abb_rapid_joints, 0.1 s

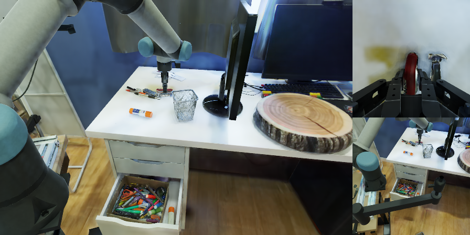R joints -136 -38 75 -128 -90 57, 442 615 22, 0 0 -100, -22 -97 1, 23. Camera 237 -313 490, 23 79 -57, 96 -27 1
MoveAbsJ [-135.9,-37.5,75.3,-127.6,-90.2,57.1], vmax, fine, tool0;
g_MoveTo 22.6;

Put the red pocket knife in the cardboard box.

MoveAbsJ [-135.9,-37.8,75.1,-127.1,-90.2,57.1], vmax, fine, tool0;
g_MoveTo 0.5;
